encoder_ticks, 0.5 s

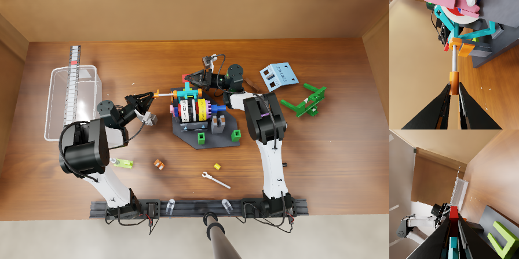R joints 14 146 88 65 -70 82, 492 42 115, 10 99 4, 23 1 -97, 12. L joints 13 115 36 65 55 94, 424 192 101, 70 -70 -14, -21 -2 -98, 16. Camera 29 18 894, 30 0 -95, -1 -100 -1
2202,3710,3045,2788,1257,2981,12,2193,3358,2457,2786,2676,3117,16

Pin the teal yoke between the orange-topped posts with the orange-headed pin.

2201,3710,3045,2789,1257,2981,0,2147,3380,2443,2867,2631,3094,0
